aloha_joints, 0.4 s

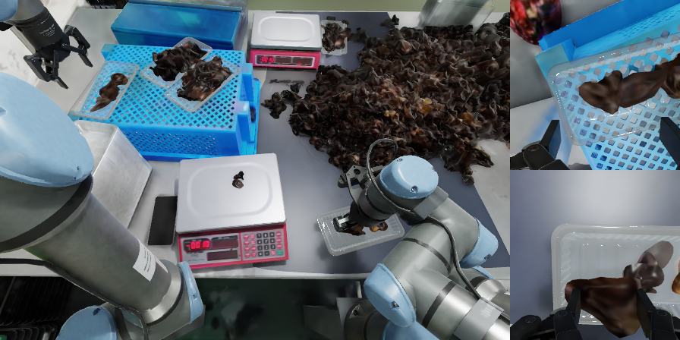R joints -51 -60 -149 -60 90 21, 261 -260 83, 0 0 -100, 31 -95 0, 50. L joints -61 -109 -76 -86 90 -37, 611 493 278, 0 0 -100, 91 -41 0, 87. Camera 75 2 759, 46 0 -89, 1 -100 0
[-1.059, -1.896, -1.322, -1.499, 1.573, -0.652, 1.00, -0.883, -1.047, -2.606, -1.054, 1.572, 0.366, 0.57]

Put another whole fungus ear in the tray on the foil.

[-1.059, -1.896, -1.322, -1.499, 1.573, -0.652, 1.00, -0.882, -1.221, -2.712, -0.781, 1.572, 0.367, 0.12]
